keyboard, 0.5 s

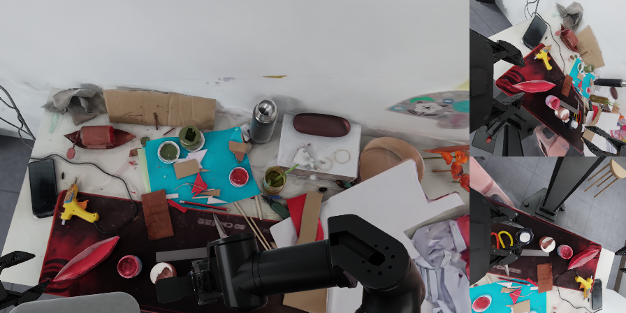R -96 1082 -35, -31 95 -6, -20 0 98, 45. L -496 1089 -2, 49 79 36, 59 0 -80, 71. Camera 1207, 0 96 26, 100 0 0

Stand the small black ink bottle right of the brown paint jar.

R> r7 w1
